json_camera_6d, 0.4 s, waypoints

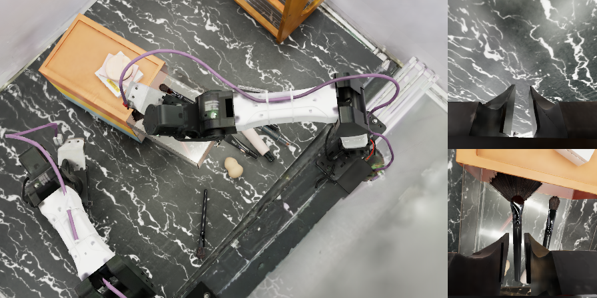R -121 -73 1111, -54 -20 82, 37 -93 1, 23. L -337 124 1173, -1 5 100, 100 -9 2, 20. Camera 1264, 0 -20 -98
{"right": {"position": [-0.121, -0.073, 1.111], "rotation": [-0.758, -0.308, -0.575, 0.370, -0.929, 0.010], "gripper": 0.023}, "left": {"position": [-0.337, 0.124, 1.173], "rotation": [-0.088, -0.995, 0.050, 0.996, -0.087, 0.018], "gripper": 0.020}}

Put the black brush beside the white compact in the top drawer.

{"right": {"position": [-0.101, -0.076, 1.048], "rotation": [-0.775, -0.284, -0.564, 0.336, -0.942, 0.012], "gripper": 0.022}, "left": {"position": [-0.337, 0.124, 1.173], "rotation": [-0.088, -0.995, 0.049, 0.996, -0.087, 0.019], "gripper": 0.019}}
